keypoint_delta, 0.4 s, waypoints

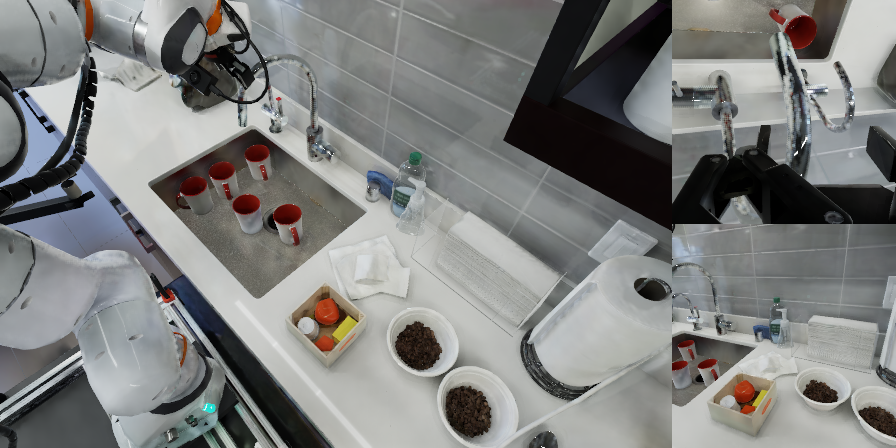R -237 509 824, 5 87 49, -77 -28 57, 74. Camera 1047, 0 79 61, 100 0 0

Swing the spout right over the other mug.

R530531529494499503506497501
